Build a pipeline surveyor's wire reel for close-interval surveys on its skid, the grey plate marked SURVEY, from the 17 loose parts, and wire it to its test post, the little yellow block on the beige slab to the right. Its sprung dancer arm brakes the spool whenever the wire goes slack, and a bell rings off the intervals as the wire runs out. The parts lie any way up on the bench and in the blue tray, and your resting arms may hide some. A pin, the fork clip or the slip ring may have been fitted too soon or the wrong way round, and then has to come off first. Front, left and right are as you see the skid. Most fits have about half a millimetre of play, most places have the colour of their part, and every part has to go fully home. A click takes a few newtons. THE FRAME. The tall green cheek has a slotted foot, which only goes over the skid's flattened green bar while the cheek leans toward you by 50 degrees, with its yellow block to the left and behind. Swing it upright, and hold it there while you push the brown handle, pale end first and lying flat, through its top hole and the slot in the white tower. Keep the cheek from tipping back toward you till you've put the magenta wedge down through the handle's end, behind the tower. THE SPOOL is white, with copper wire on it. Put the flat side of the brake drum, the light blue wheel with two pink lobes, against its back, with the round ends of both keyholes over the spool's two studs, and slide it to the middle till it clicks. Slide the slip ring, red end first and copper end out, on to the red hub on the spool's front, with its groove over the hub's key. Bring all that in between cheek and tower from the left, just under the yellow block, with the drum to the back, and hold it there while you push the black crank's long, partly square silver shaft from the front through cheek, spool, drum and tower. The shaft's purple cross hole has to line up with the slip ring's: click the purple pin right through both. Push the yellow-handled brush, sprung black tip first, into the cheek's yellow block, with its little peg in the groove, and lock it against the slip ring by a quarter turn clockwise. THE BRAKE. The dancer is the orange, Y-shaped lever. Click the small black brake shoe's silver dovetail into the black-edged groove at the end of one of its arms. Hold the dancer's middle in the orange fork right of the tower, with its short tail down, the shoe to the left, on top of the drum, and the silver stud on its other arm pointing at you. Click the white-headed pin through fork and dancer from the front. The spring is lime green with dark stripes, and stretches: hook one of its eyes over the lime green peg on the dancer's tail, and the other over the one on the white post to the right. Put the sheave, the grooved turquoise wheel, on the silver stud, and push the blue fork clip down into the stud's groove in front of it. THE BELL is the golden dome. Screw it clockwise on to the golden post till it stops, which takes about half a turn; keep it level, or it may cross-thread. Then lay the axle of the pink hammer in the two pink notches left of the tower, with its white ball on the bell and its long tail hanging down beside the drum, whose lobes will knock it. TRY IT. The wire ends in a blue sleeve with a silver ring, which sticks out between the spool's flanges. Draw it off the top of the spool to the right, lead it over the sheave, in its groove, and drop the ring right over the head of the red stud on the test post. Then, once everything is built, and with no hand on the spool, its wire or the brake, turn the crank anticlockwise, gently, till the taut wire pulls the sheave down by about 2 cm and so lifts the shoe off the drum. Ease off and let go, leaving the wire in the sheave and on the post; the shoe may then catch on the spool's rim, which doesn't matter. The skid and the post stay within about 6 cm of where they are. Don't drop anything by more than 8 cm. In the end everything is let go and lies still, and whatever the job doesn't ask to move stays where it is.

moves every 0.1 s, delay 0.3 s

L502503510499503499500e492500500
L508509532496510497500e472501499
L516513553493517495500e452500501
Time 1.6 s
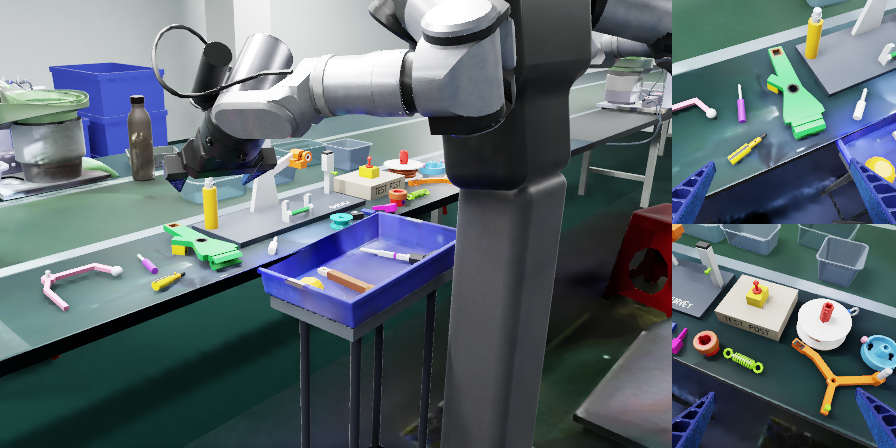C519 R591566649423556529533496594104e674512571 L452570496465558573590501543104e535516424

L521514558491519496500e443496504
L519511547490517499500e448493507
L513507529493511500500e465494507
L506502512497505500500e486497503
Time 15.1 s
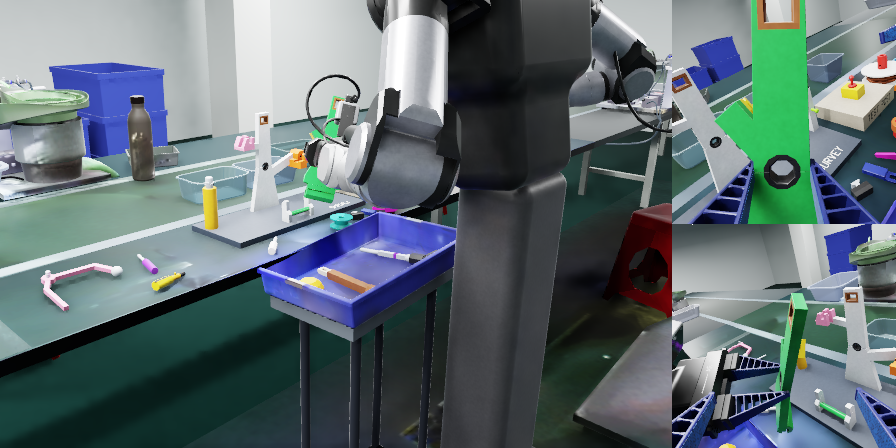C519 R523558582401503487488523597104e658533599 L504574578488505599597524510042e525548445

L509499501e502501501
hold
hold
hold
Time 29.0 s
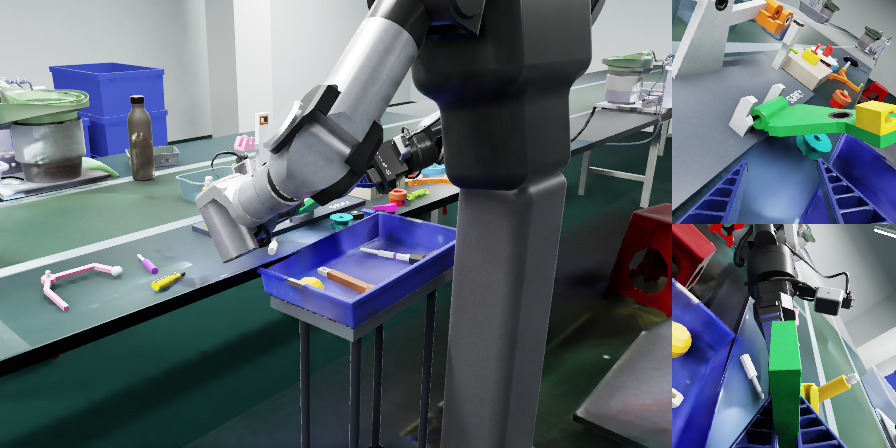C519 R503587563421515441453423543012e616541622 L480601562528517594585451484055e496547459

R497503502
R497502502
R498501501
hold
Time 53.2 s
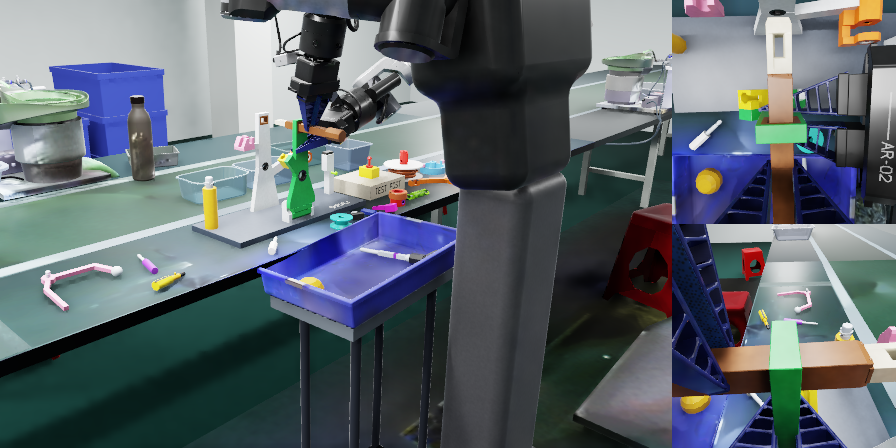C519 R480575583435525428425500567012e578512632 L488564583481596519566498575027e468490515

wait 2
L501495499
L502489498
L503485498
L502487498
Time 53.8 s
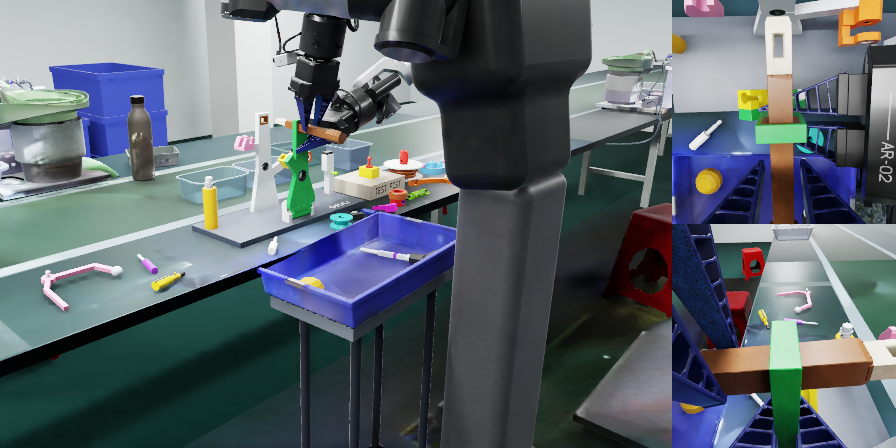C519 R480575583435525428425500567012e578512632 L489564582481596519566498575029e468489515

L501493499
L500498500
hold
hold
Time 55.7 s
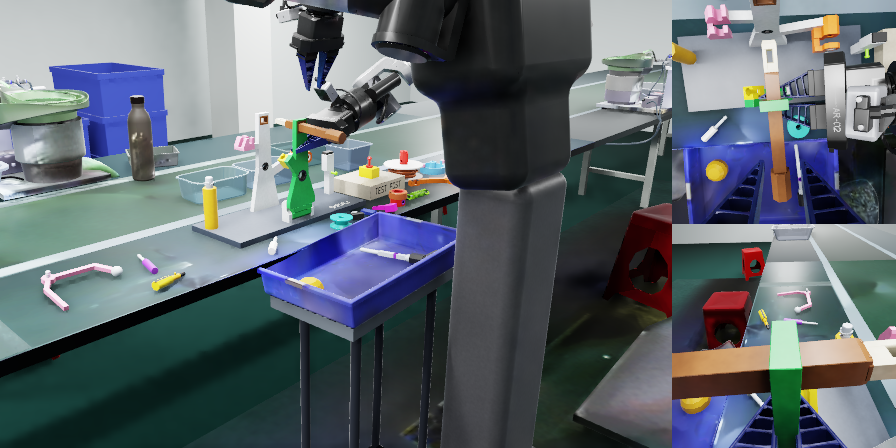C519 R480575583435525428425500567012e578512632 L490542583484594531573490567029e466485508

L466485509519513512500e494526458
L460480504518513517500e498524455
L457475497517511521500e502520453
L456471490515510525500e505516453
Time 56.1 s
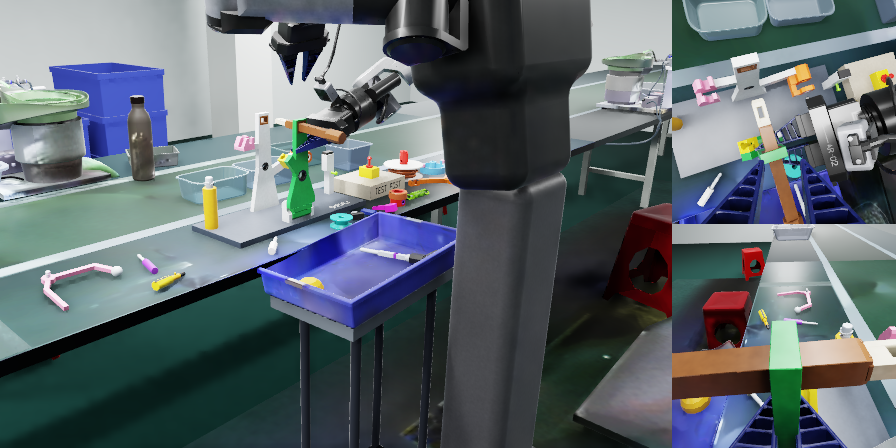C519 R480575583435525428425500567012e578512632 L480538589484583554585484551029e463494496

L459469484511509530500e508510455
L464468481507508532500e510504459
L472469481504508532500e511500463
L479470482501508530500e511498468
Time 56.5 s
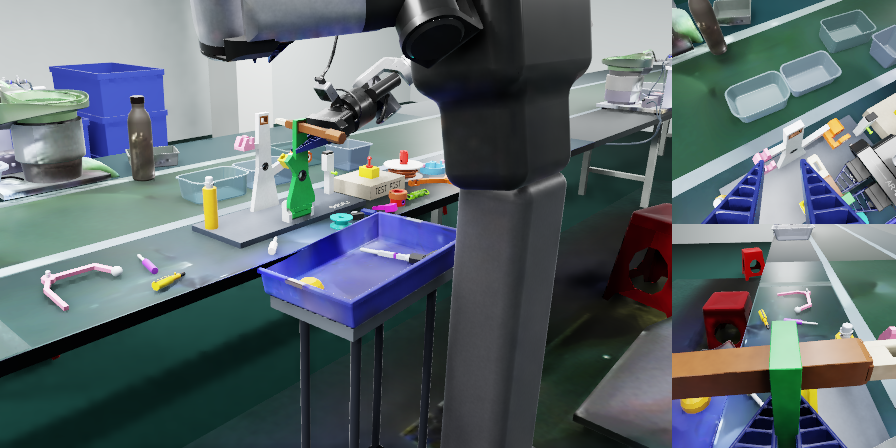C519 R480575583435525428425500567012e578512632 L459525586467556576594511532029e465501475

L487474485499507528500e510495474
L492477488499505524500e509494480
L498485492498504517500e507495485
L500491496499503510500e504497491
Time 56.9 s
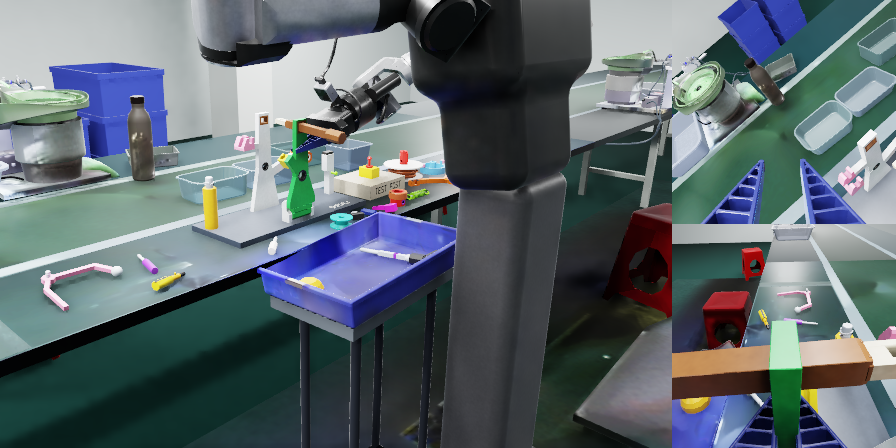C519 R480575583435525428425500567012e578512632 L450513580456539581585547523029e468501463

L501496498500502504500e502499496
hold
hold
hold
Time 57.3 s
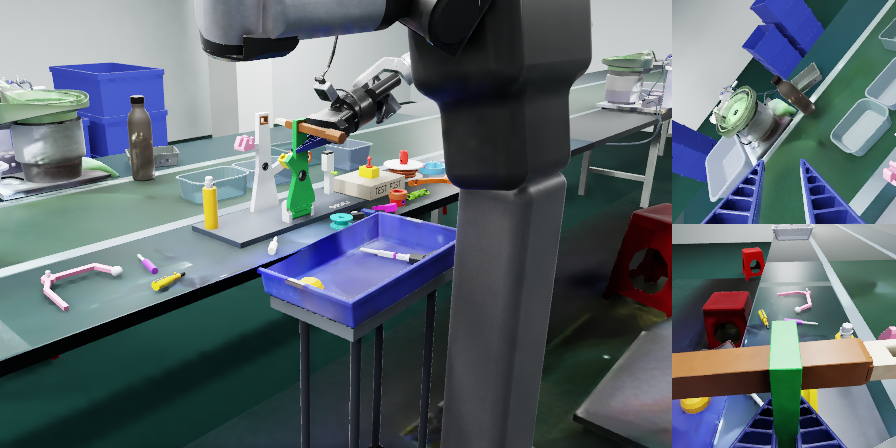C519 R480575583435525428425500567012e578512632 L448508577453530583574565518029e471500458

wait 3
L500501501e500502501
L501505504501502501500e500508501
L501510508502504503500e502515499
L501518510502506504500e504522498
L502523510502508505500e507529496
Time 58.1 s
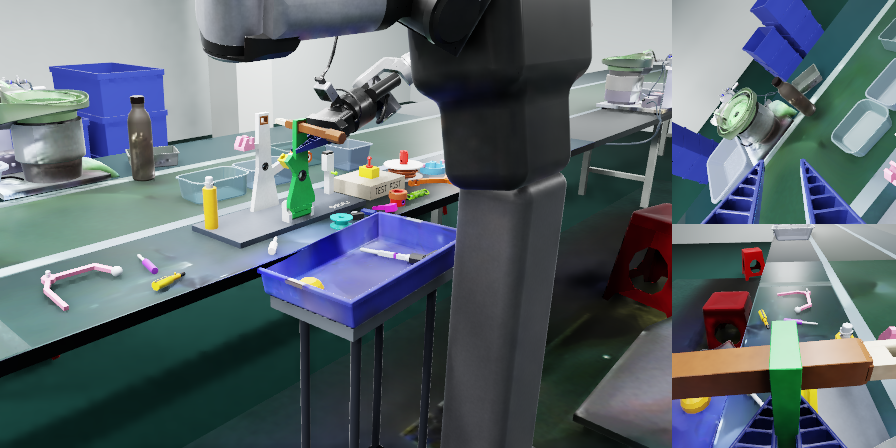C519 R480575583435525428425500567012e578512632 L449508578454529584573566517029e471502457

L503528509503508506500e511534494
L505532506504508508500e516538491
L509537503503508510500e522540489
L513540498503508512500e528541487
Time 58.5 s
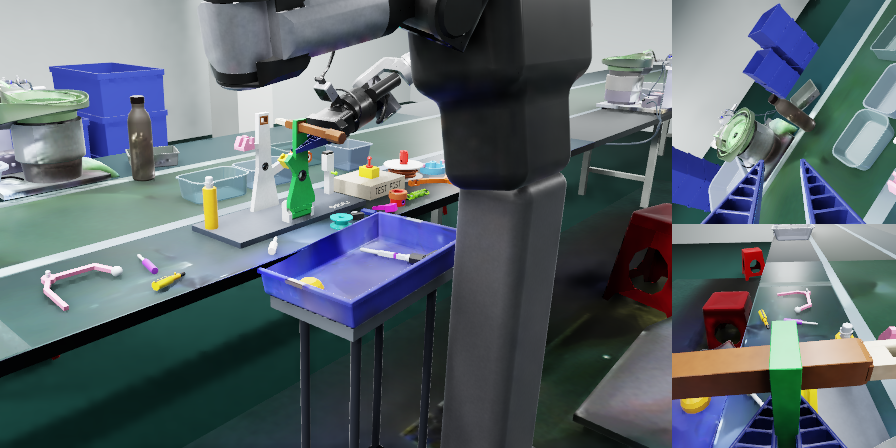C519 R480575583435525428425500567012e578512632 L450515582462520590568572513029e475512455

L518542494503508513500e535539484
L523545489502507514500e541536483
L529545485501506515500e547533483
L535544483500506515500e551528483
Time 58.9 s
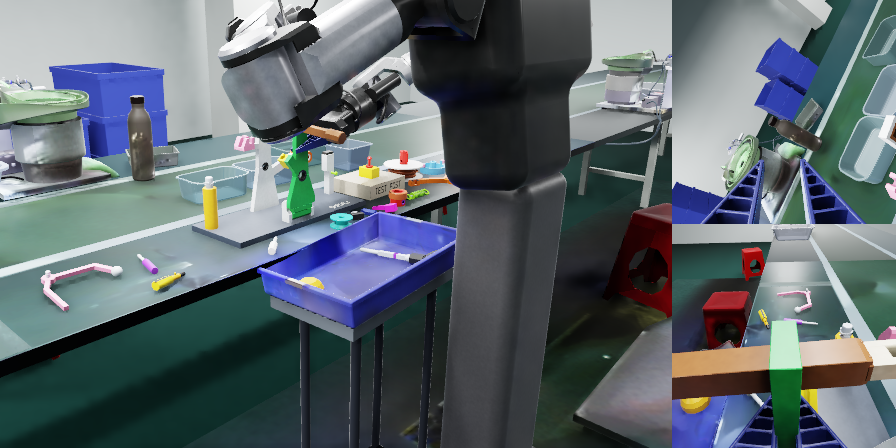C519 R480575583435525428425500567012e578512632 L455526583470510595556582509029e484526451

L541542481500506516500e553521484
L545539480499505516500e554515485
L547537481498505514500e553510488
L548532483498506513500e551506491
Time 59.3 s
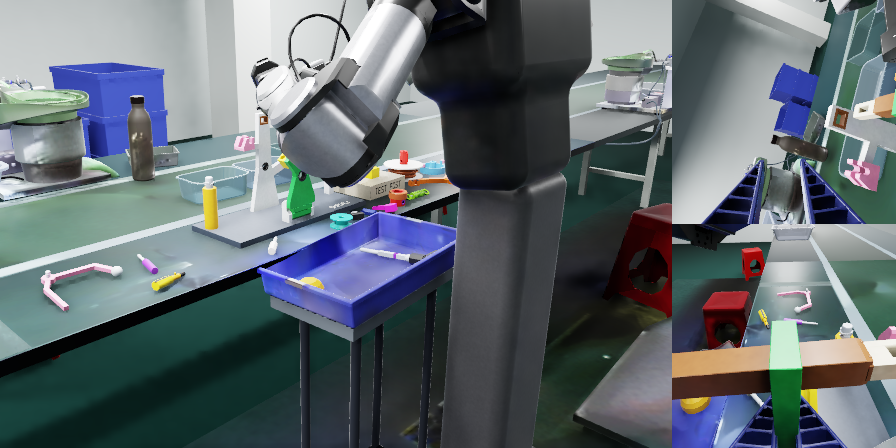C519 R480575583435525428425500567012e578512632 L471545576480500598530595506029e505540444

L550530484498506513500e550503493
L544525486498504509500e543499495
L535518490499504507500e533498497
L527513493499503505500e523498499
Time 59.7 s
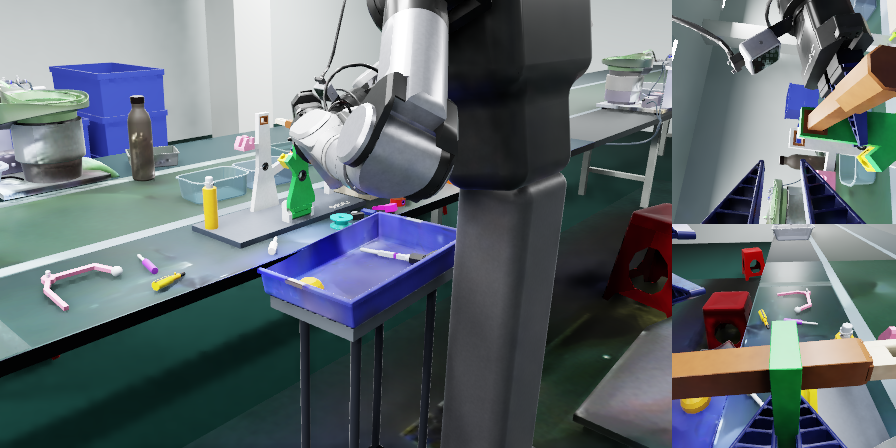C519 R480575583435525428425500567012e578512632 L488555570488498599511599503029e523543440

L515508496499501503500e514498499
L507503498e506499500
L502502500
hold
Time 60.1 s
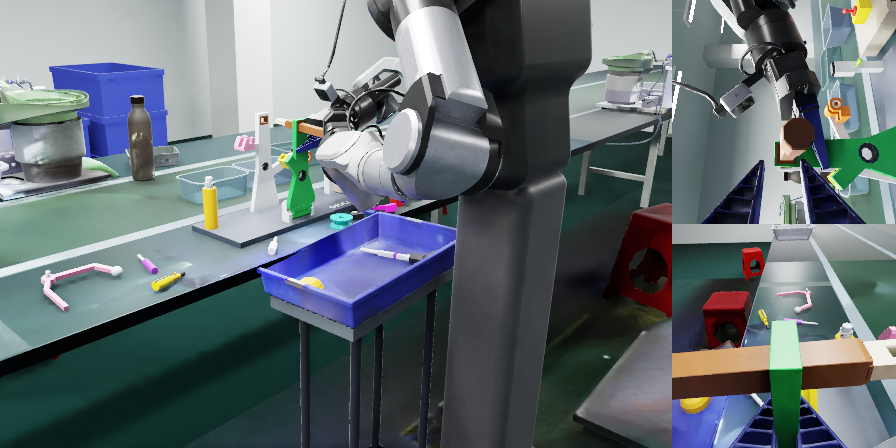C519 R480575583435525428425500567012e578512632 L501562566493499600501600501029e536543438

hold
hold
hold
hold
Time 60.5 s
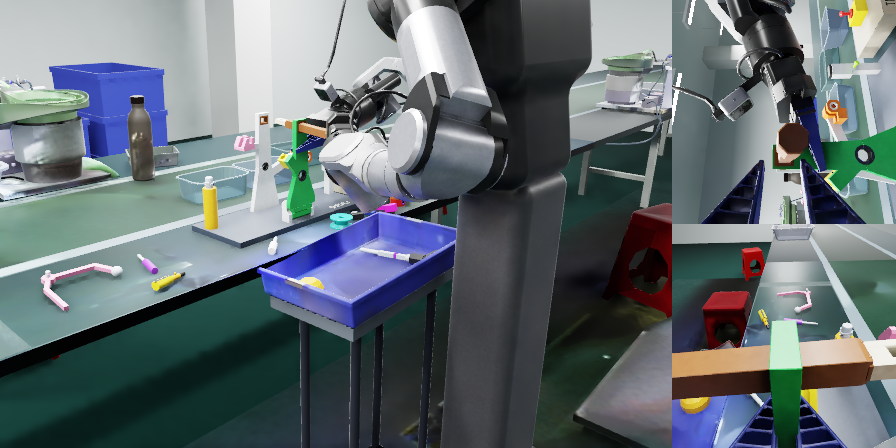C519 R480575583435525428425500567012e578512632 L502563566493499600500600501029e537542438

hold
L500500500500500500510
L500500500500500500510
L500500500500500500506
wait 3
L500501503500501502500
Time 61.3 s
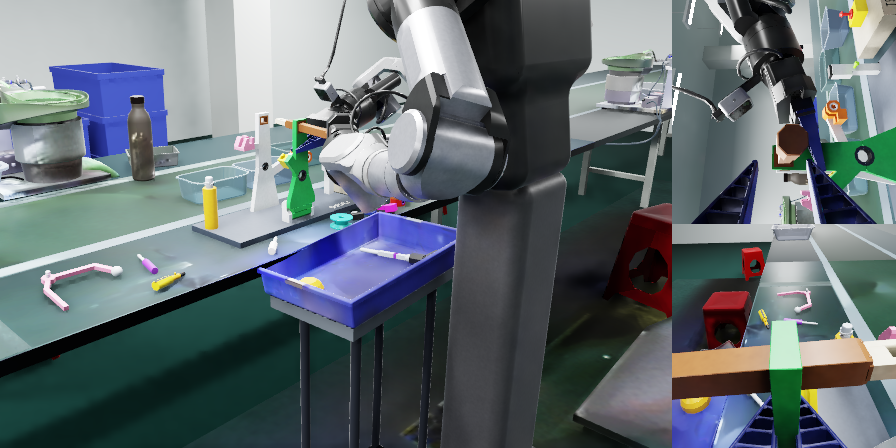C519 R480575583435525428426500567012e578512632 L502563566493499600500600501039e537543439

L499503506501501504500
L499504506501500504500
L499504506501500503500
L500502506
L500502506500500502500
L500502505
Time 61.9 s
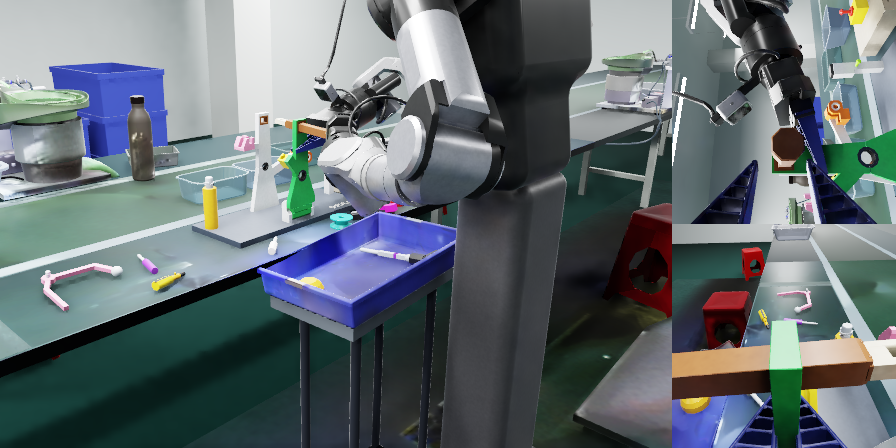C519 R480575583435525428426500567012e578512632 L502564568494497600495600503039e537545441

L499502504
L499501504
L499501504
L500500503
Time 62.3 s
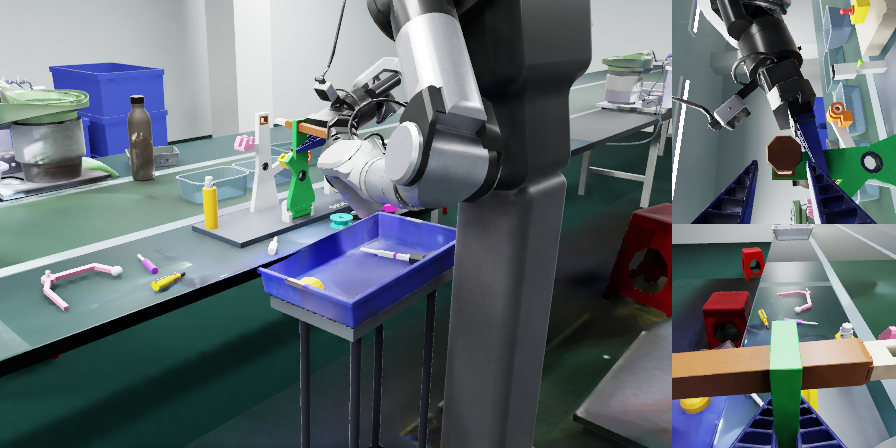C519 R480575583435525428426500567012e578512632 L502564570494497600494600503039e536547443

L500501503
L500500504
L499500502
L499500502
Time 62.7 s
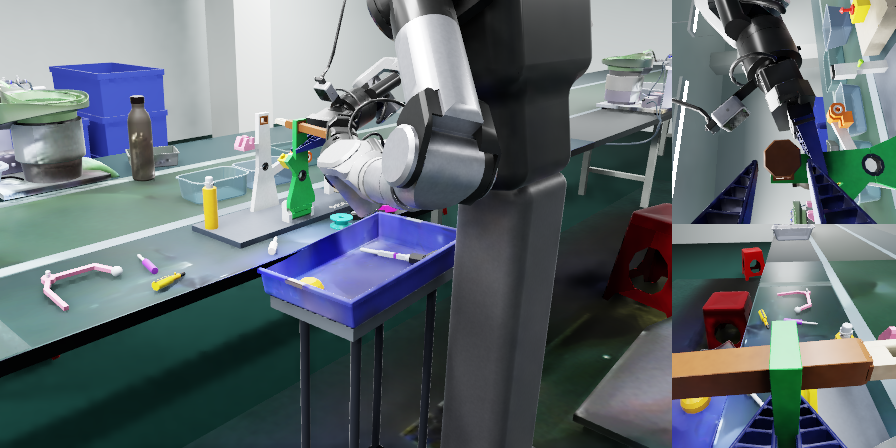C519 R480575583435525428426500567012e578512632 L502564572494497600494600503039e535548443

L499501503
L500501503
L500501503
L500500504
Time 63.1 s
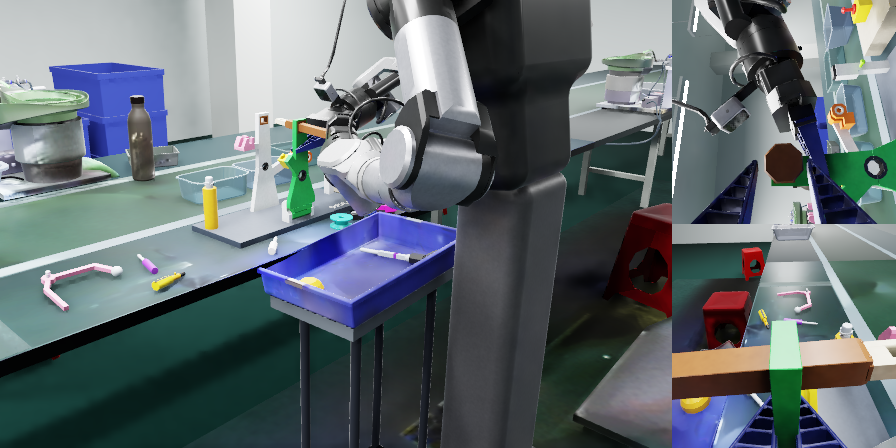C519 R480575583435525428426500567012e578512632 L502564573494497600494600503039e535548444

L499500504
L499500503
L500501501500500501460
L500501500500500501460
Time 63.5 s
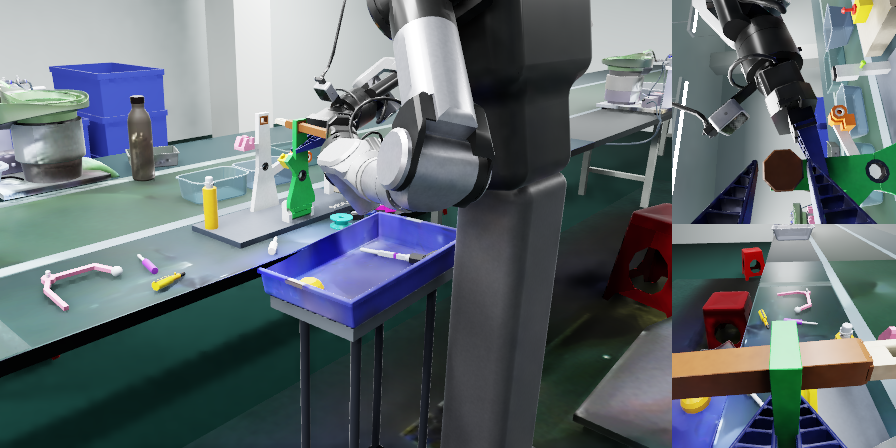C519 R480575583435525428426500567012e578512632 L502564574494497600494600503039e534549445

L499501500500500500475
L499501500500500500476
L499501499500500500476
L499500499500500500476
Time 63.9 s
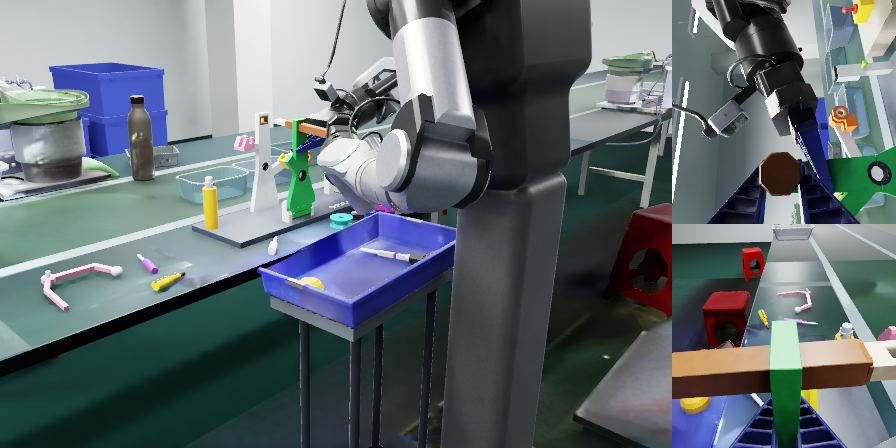C519 R480575583435525428426500567012e578512632 L502564575494496600493600503024e534549445

hold
hold
hold
hold
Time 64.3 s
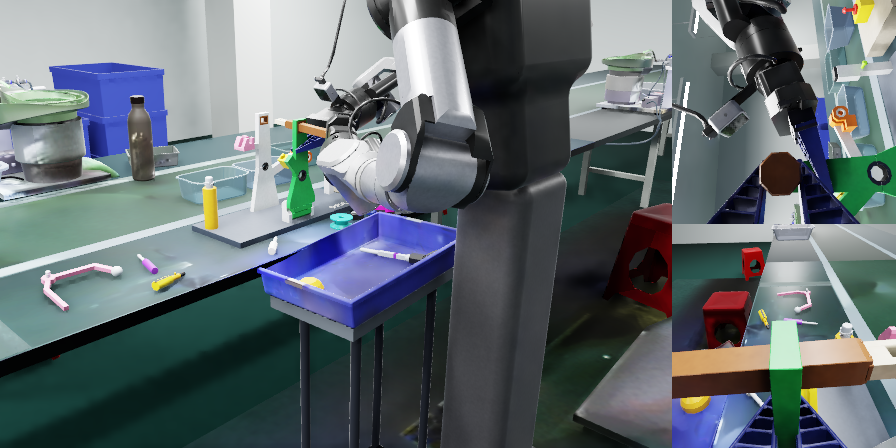C519 R480575583435525428426500567012e578512632 L502564575494496600493600503024e534549445

L500499500499500498490
L500497500499500496490
L501497500499500496490
L501496500499500495490
L501497500500500497490
hold
L498499504
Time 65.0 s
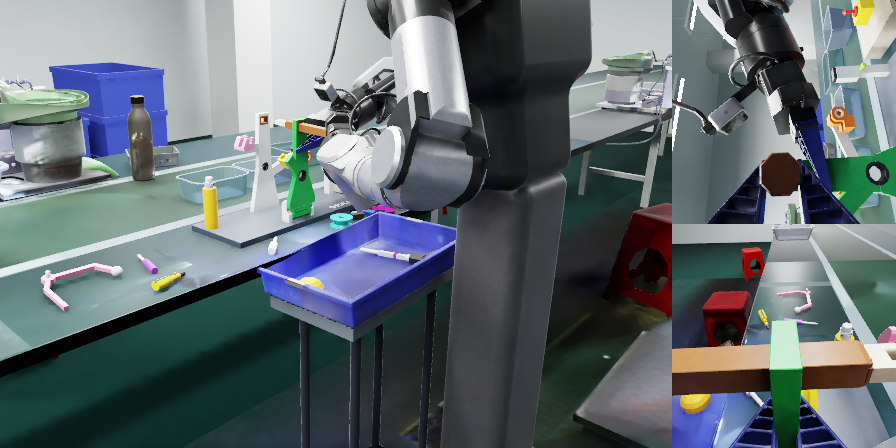C519 R480575583435525428426500567012e578512632 L502563574494498600498600502024e532548444

L494499507
L493499508
L495499507
L496499506
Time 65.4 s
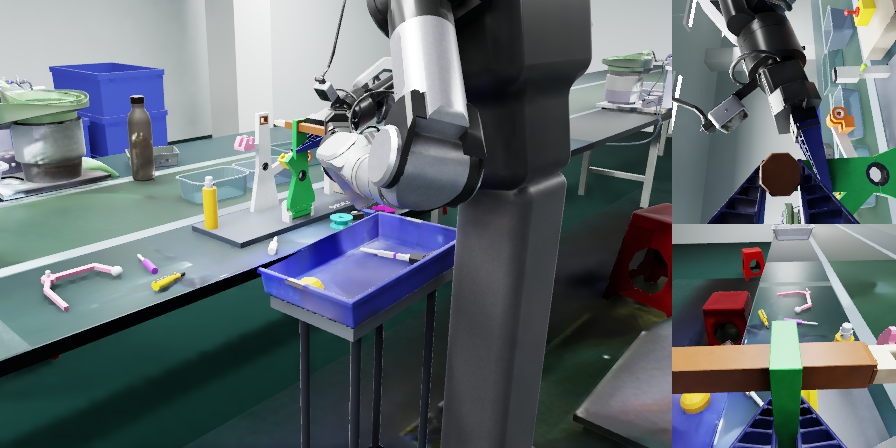C519 R480575583435525428426500567012e578512632 L501563575494498600499600502024e531548444

L496499505
L496499505
L497499505
L497499505
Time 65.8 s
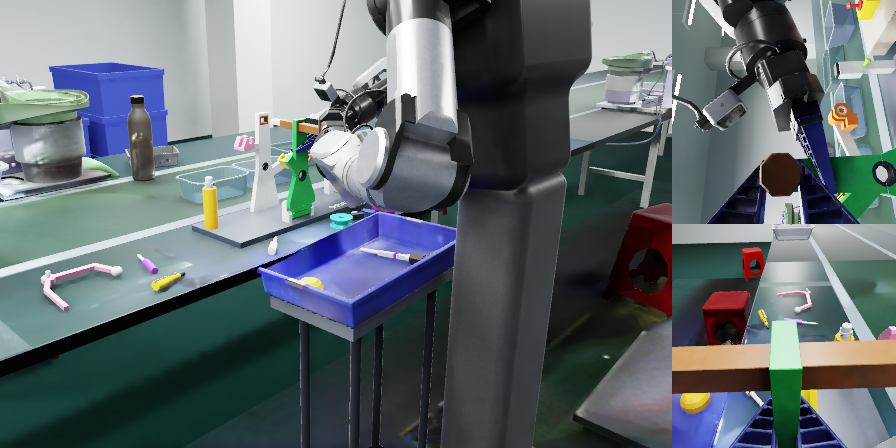C519 R480575583435525428426500567012e578512632 L498563578494498600499600502024e527550446

L497499504
L499499503
L499499503
L498499503499501499490e491499501
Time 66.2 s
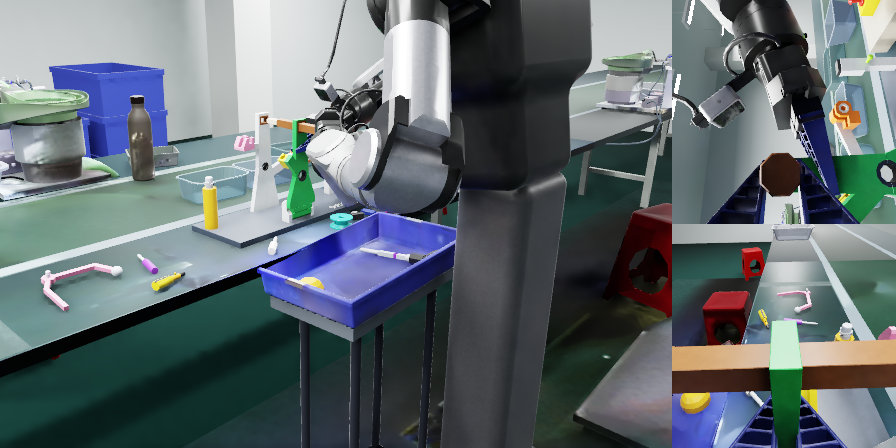C519 R480575583435525428426500567012e578512632 L496563579494498600499600502024e525551447

L498499503
L499499503
L499499503
L499499504
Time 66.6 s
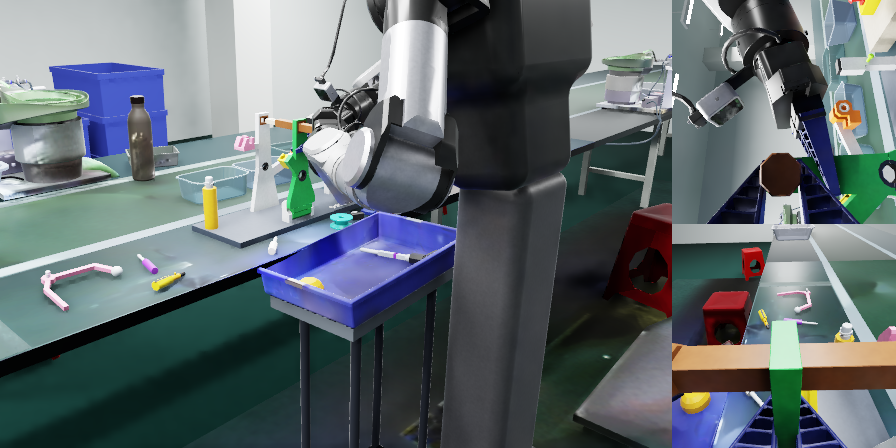C519 R480575583435525428426500567012e578512632 L495563580494499600500600501024e523551448

L499499503
L500500503
L499500503
L499499503
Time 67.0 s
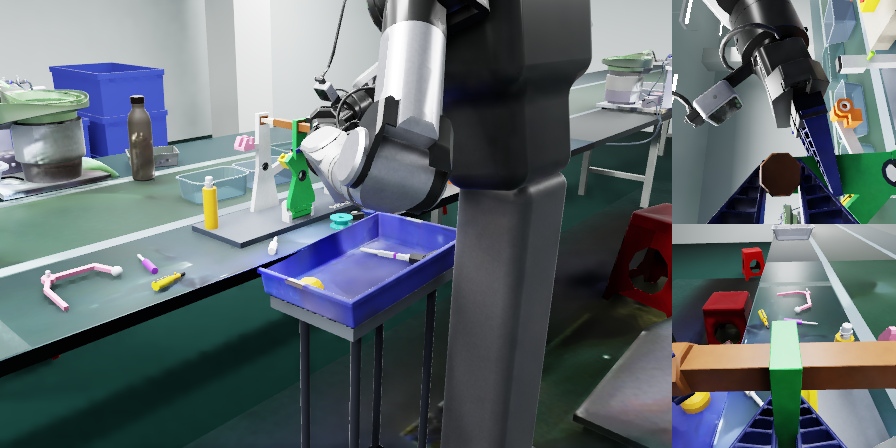C519 R480575583435525428426500567012e578512632 L494563581494499600500600501024e521551448

L499499503
L499499503
L499499502
hold
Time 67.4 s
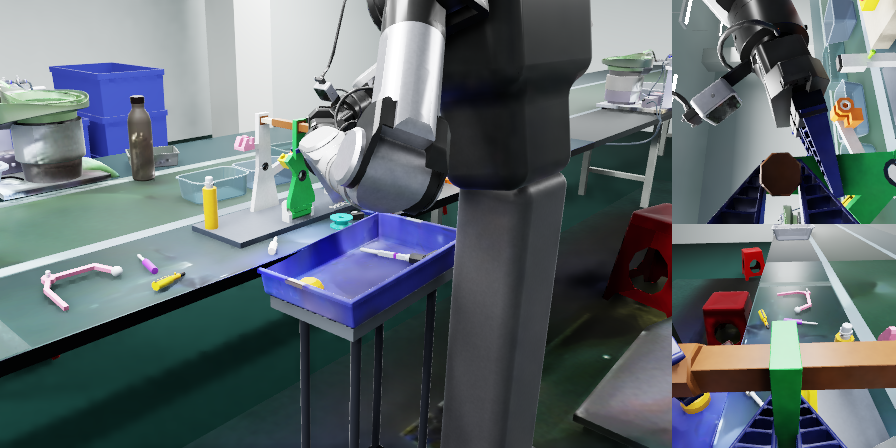C519 R480575583435525428426500567012e578512632 L493563582494499600499600501024e520551449

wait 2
L498499503
L496499505
L496500505
L497500504
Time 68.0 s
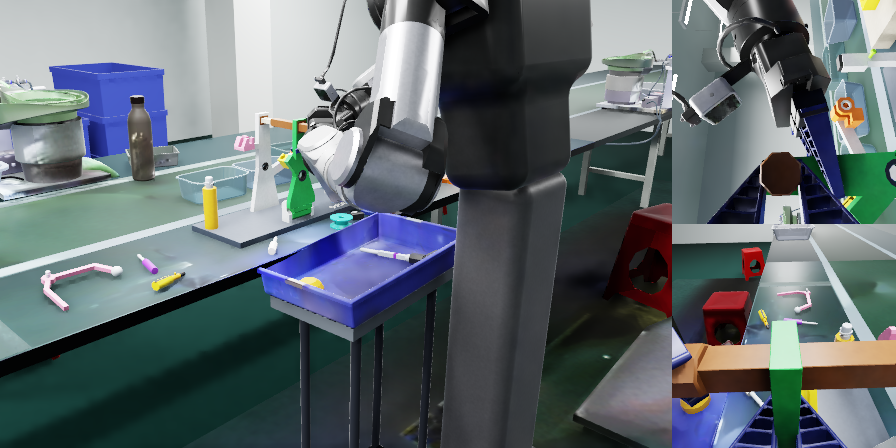C519 R480575583435525428426500567012e578512632 L493563582494499600500600501024e519551450

L497499503
L498499503
L498500503
L498500503
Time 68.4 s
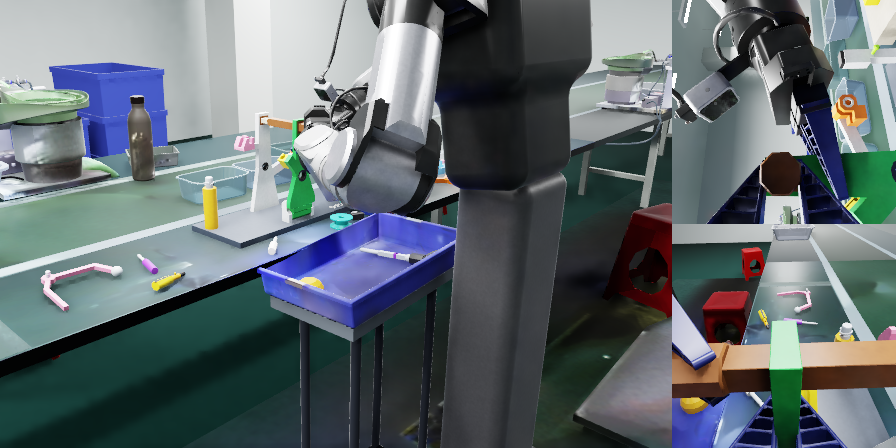C519 R480575583435525428426500567012e578512632 L491563584494499600500600501024e517552451

L498500503
L498499502
L499499501
L499500502
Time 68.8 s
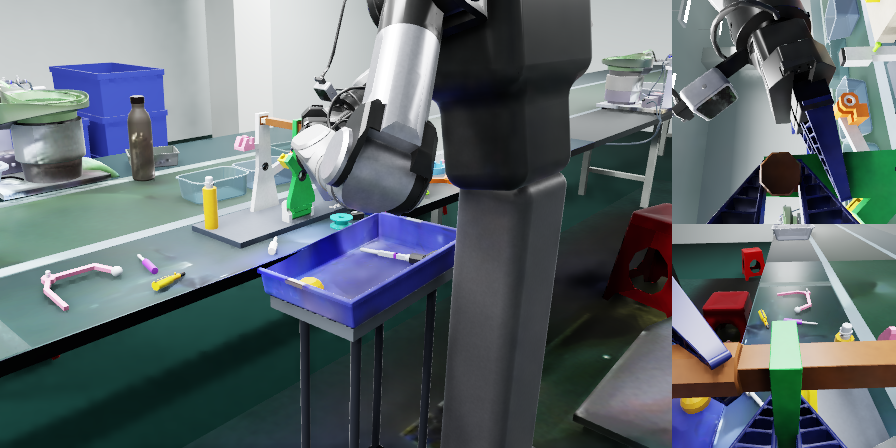C519 R480575583435525428426500567012e578512632 L489563585494499600500600501024e516552452

L498500503
L498499503
L498499502
L498500502
